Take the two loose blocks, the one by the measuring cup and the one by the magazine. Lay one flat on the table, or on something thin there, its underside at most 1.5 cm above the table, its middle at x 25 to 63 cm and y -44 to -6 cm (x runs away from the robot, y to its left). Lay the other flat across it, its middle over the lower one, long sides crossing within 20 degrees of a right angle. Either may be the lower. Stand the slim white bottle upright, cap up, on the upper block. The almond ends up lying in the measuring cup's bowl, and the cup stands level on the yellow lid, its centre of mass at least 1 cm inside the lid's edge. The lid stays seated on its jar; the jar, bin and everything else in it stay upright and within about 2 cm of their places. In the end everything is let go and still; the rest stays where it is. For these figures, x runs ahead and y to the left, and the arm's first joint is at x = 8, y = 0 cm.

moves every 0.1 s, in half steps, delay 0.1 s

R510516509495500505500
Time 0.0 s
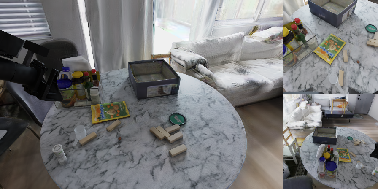C535 R423582366544565562581501442074

R518534516490502507500
R541568532477504516491
R559600542466506526491
R566616538457508534491
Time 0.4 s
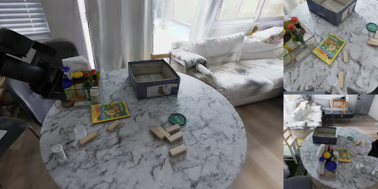C535 R428588371541572556580501440063

R563616528457508535495
R557604525459508536492
R552600521461508535500
R546600520463508533491
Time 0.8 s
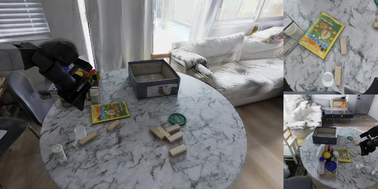C535 R438605375527591533576501436051

R543604516463508533500
R541606516466510532500
R542606514470510531500
R523594492470510531500
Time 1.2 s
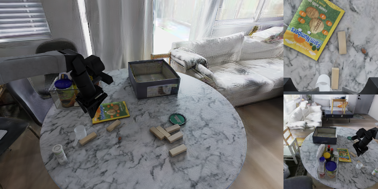C535 R445619378511599513574501432047

R504580470470508531500
R495552474479506521500
R497532489490504512500
R497522497496502507500
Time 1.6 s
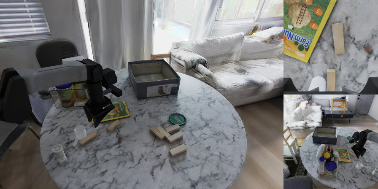C535 R446626374501600502571501430047

R495522496496500507500
R493524494493500509500
R493526494493500509500
R495524496496500507500
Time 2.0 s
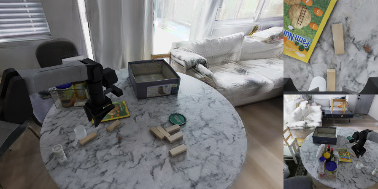C535 R446626374500600501571501430047

R497518497
R497508497
R499504496
R499504496
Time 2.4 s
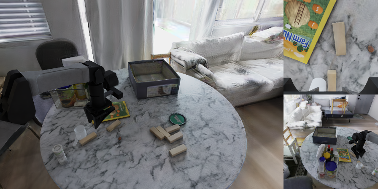C535 R446628374498600501571502429047

R499504498
R499504498
R497504497
R497504497
R497504497
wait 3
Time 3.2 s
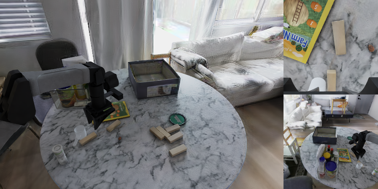C535 R445629374497600500571502429047

hold
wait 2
R495504496498500501495
R490512491495500503495
R487528488495500503500
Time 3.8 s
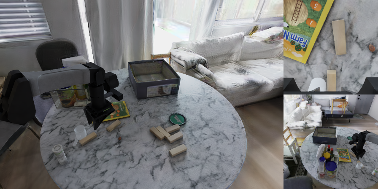C535 R445630373496600499571502429042

R489540488495500503500
R493532490500500500500
R499520496
R502516501506500493500
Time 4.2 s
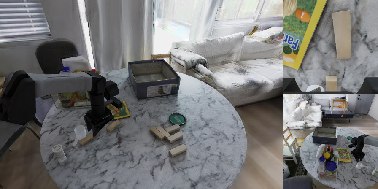C535 R443640371493600496571502429042

R510514507509500490500
R509498507509500492500
R500500500500500500500
R500500500500500500500
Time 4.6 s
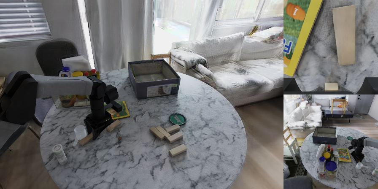C535 R443643371495600497571502429042

hold
R503500503
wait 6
R503500503
R503500503
R503500503
hold
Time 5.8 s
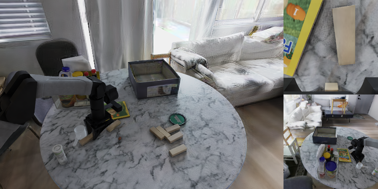C535 R443643371494600497571502429042

hold
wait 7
R502500501500500500460
R502500501500500500460
R499500502500500500473
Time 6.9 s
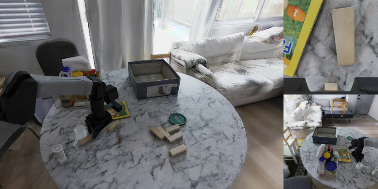C535 R443643371495600497571502429020

R498500499500500500480
R498500499500500500480
R498500499500500500481
R505490504502500499490
R512478510505500495490
R520462502506500493490
R527450491506500493490
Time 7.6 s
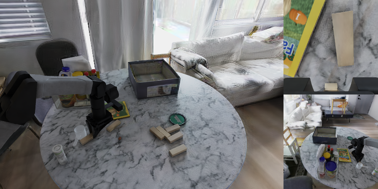C535 R445642372496600499571502429020

R535452458503516497490
R544456434501530498490
R557470423500554500490
R563482424501572498490
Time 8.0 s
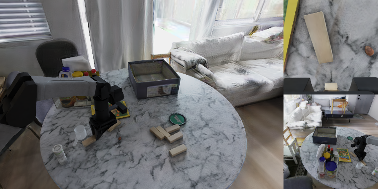C535 R450640365494600498563502423020

R565494446501572496490
R561508468501568496490
R545516490501548496490
R521526500499530502490
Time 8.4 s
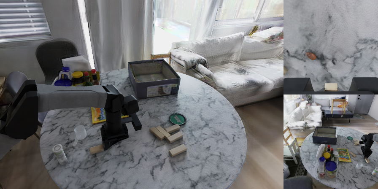C535 R463641354496600500529501404020

R505518505499516504490
R502504509500508500490
R498500506
R497500503
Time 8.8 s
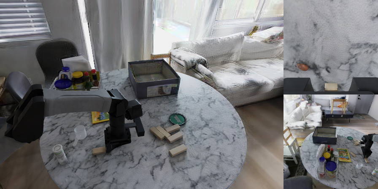C535 R463643354494600499524501403020

hold
hold
hold
R498500501499502502533
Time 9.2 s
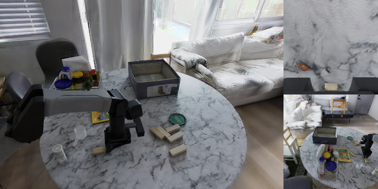C535 R463643354494600499523501403020

R498500501499502502533
R499500502500500500529
R501500502500500500507
hold
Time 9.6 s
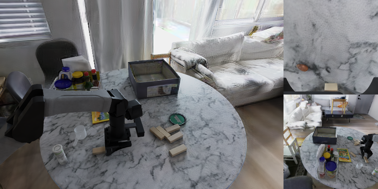C535 R463643354494600499522501402051

hold
hold
hold
R514476510504500493500
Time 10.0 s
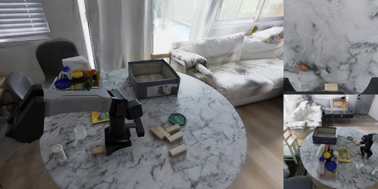C535 R464643355494600499522501402051

R527452516508500486500
R533420530512494480500
R533398538513488477500
R498414558510458478500
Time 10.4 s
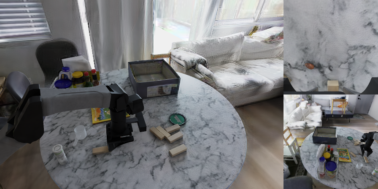C535 R468633357501600503522503403051

R457446571504430480500
R450478588504412478500
R467480601513406468500
R497474599520418466500
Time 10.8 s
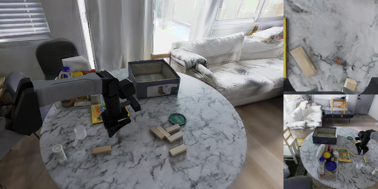C535 R463634374510599511557504418051

R506470589519428470500
R508468552514452481500
R507468525508472488500
R507470510505484491500
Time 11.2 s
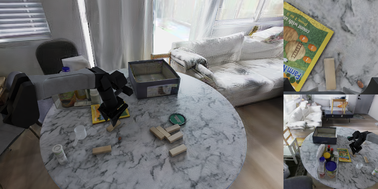C535 R463633384514597522577503436051

R507474506504490493500
R505476504504492495500
R505476505504494495500
R505478505504496495500
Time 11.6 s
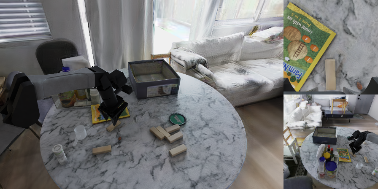C535 R464633384515596522578503438051

R501482502
R500484500
R500486500
R499486502
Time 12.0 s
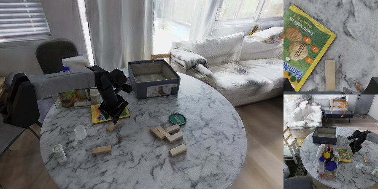C535 R464632384515596523579502439051

R499486502
R499488502
R500492500
hold
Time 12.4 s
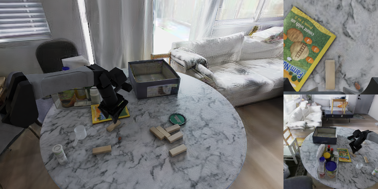C535 R464630385516596524579502439051

hold
R498504499
R498504499
R498504499
R498504499
R498504499
R498504499
R499504498
R499504498
R497528497496500505500
R493554494493500509500
R498568501494500507500
R500582506494500507500
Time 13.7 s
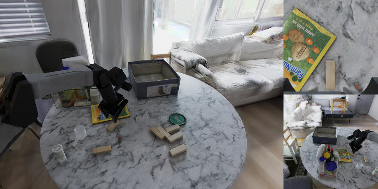C535 R464630385517595525580502439051

R503580511496500505500
R505582512496500505500
R498574501494500507500
R493566496491500510500
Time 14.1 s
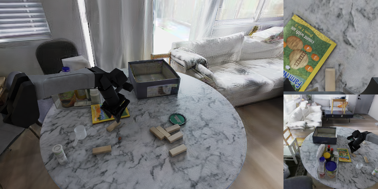C535 R467633389520594528580501440051

R490560491491500510500
R490556493491500510500
R491554493491500508500
R491554493491500508500
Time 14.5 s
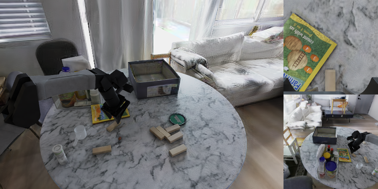C535 R467636388519594527580501440051

R493546494493500509500
R495530495496502505500
R499510498
hold
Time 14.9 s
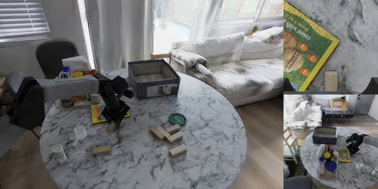C535 R466642388516596524580502440051

R502494501
R501494498
R500494500
R500496500
R502492501
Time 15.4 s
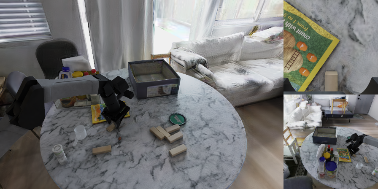C535 R465642388515596524580502439051

R502492501
R502494501
R502494501
R502494501
R502492501501500498460
R502492501501500498460
R502492501501500498463
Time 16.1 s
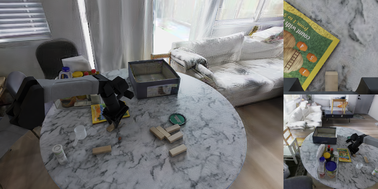C535 R465642388515596524579503439020

R502494499501500498480
R502494499501500498481
R502494499501500498481
R512456510506500493490
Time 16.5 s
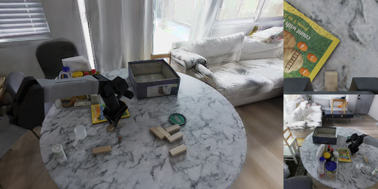C535 R465642388515596524579502439020

R522416519512500487490
R507388491510490488490
R493370465507480490490
R468402422500460500490
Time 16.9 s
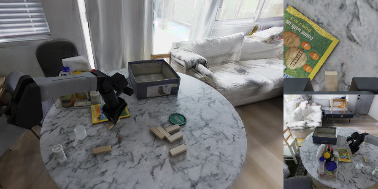C535 R465635387516595525580502441020

R454452393494442507490
R460506378491424510490
R470534379494410507490
R490536397502400501490
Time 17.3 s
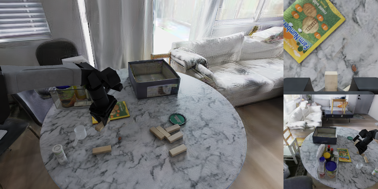C535 R456627367503597525594505467020

R501522411507394496490
R520520439513408491490
R529528456513420491490
R524524480510446493490
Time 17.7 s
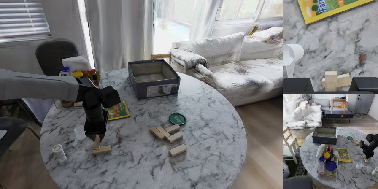C535 R457632352491596527599506509020

R514514494507466496490
R508508502505480497490
R503508503504488499490
R501508502502492501490
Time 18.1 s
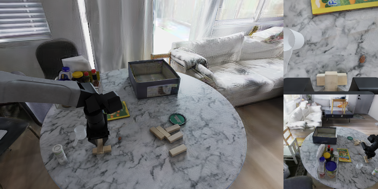C535 R459633351490595529598504521020

R502506501502494501490
R502504501
R500504500
R499504502
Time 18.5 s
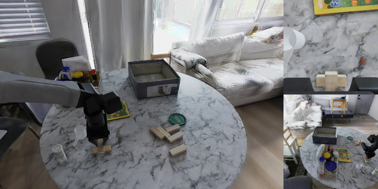C535 R459633352489595529597503524020

R500504500
R500504500
R500504500
R500504500
R500504500
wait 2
R495516496497500503490
R491530495496500505490
R496536499497500503490
R499540504498502501490
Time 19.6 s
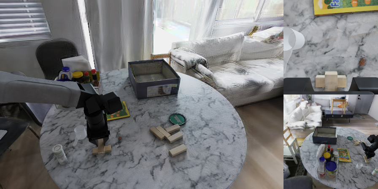C535 R459634352490595530597503524019

R499530502
R496520499
R493514496
R493512496
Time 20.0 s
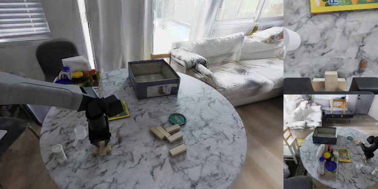C535 R460637352490595530597502524019

R495512496
R495512496
R495512496
R495508496
R498504499
hold
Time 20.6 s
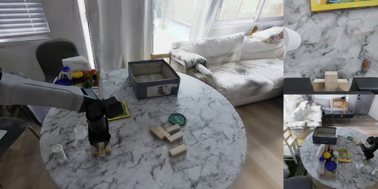C535 R459638352489595529597504523019

hold
hold
hold
hold
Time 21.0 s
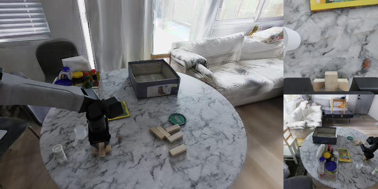C535 R459639352489595529597504523020

R499498502500498500533
R499498502502498501533
R501498502502498501529
R501498502502498501508
hold
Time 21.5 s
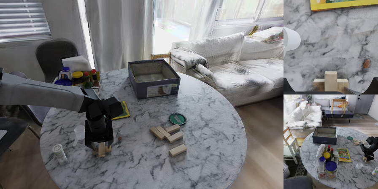C535 R459639352489595529597504523051

hold
R501496502
R501496502
R516464511507500491500
R530430519511500484500
R556436537508512486493
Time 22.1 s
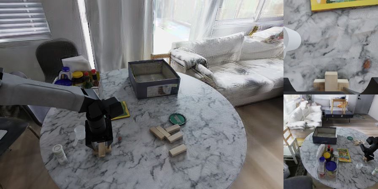C535 R459637352489595529597504523051

R578452554505526489493
R580484560501560496489
R563520555493588509494
R531524536489604516495
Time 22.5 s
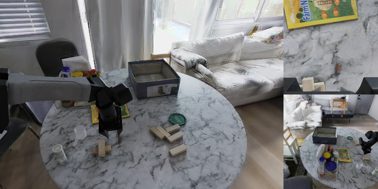C535 R473632362500594533600499504034

R516508525488610513500
R505490510491582508500
R509484505496552501500
R507490498496528499500
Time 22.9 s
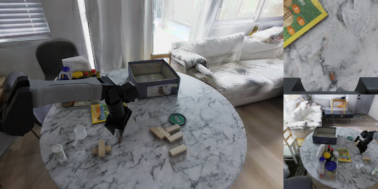C535 R474634366506596527594504465034

R505496497496516499500
R503500497496512499500
R505500497498508499500
R504498499
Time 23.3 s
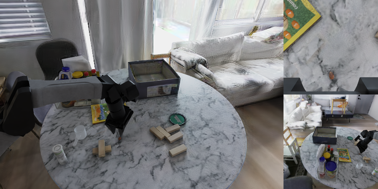C535 R474634366507596526591504459034

R504498501
hold
hold
hold
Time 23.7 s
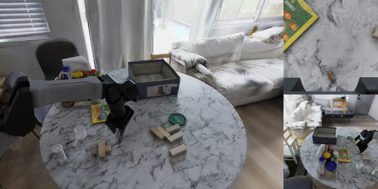C535 R474633366508596525591504458034

hold
R498520499498494501500
R496540499496490505500
R497552503496478505500
R500554508499468502500
R506540516503468497500
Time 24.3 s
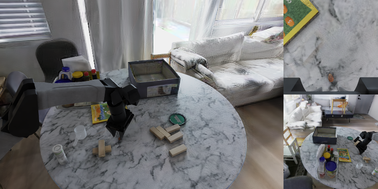C535 R474640365504597523593505463034

R506524523506470493500
R499516516505478497500
R491516508504484501500
R489516503501490504500
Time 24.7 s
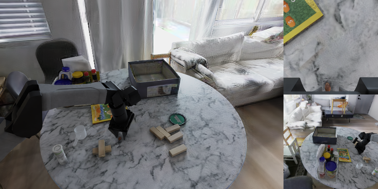C535 R477641368506596526596501472034

R487516501501492504500
R488516499500492506500
R488516499500494506500
R488514499501494504500
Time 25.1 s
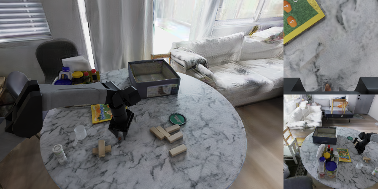C535 R477642368506596527596502474034

R490512497
R496504499
R496502499
R496504501
